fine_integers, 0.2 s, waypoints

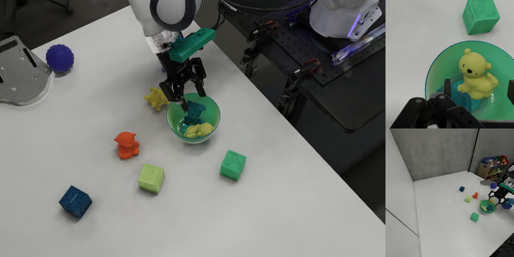R 492 -22 126, -5 62 -78, 96 25 14, 67. Camera 858 491 1042, -29 -42 -86, -82 58 0
49198,-2208,12597,-15483,-21163,-6912,6743

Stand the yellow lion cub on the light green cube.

49806,-1431,11562,-15323,-21355,-7223,6789
